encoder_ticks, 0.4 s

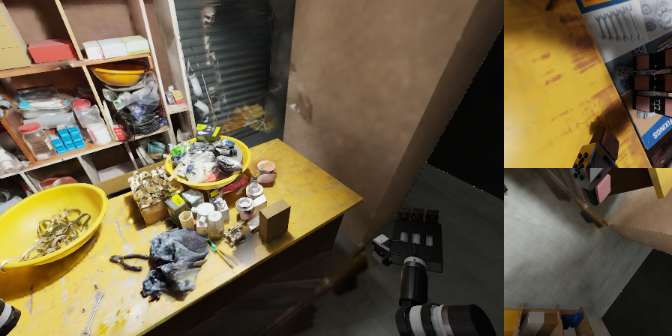R joints 97 -89 -99 -108 -61 48 32, 516 -474 145, 76 18 -62, 19 -98 -6, 117, tips -37 85 167, 69 210 227, 66 239 202, 64 257 170. L joints 75 58 94 77 49 -94 98, 348 848 9, 68 51 -53, 73 -58 37, 73, tips -25 -97 158, -8 -171 179, -14 -192 153, -14 -212 126. Torso joints 80. Base. Camera 112 -4 816, 78 -2 -62, -3 -100 0
3156,1039,927,821,1352,2592,2414,117,-37,85,167,69,210,227,66,239,202,64,257,170,2898,2711,3115,2925,2600,978,3158,73,-25,-97,158,-8,-171,179,-14,-192,153,-14,-212,126,80,0,0,2048

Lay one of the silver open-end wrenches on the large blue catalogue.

3156,1039,927,821,1352,2592,2414,117,-37,85,167,68,210,227,66,238,202,64,257,170,2902,2690,3101,2915,2581,1000,3157,73,-24,-98,157,-8,-171,179,-14,-192,154,-14,-212,126,80,0,0,2047
